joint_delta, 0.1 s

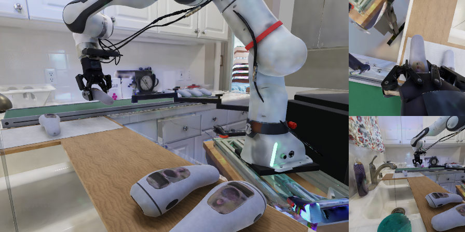R joints -15 35 -20 -81 19 95 12, 566 -286 120, -18 27 -94, 78 62 3, 62. Camera 400 591 237, -16 -96 -22, -99 17 0

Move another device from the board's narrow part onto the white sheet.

R490527492497538523576460
